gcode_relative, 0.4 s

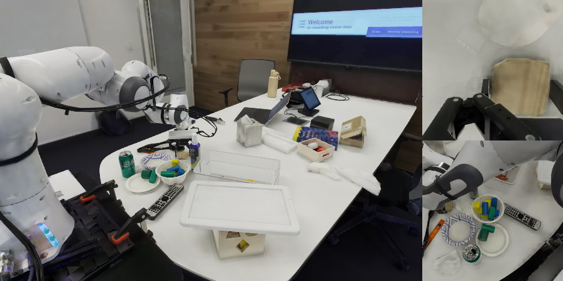R 687 301 5, 0 0 -100, -76 65 0, 71. Camera 0 -570 635, 65 62 -44, 69 -73 -1

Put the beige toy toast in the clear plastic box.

G91 G1 X-1.1 Y-1.2 Z5.5 A0.0 B-0.2 C0.2 S22.1
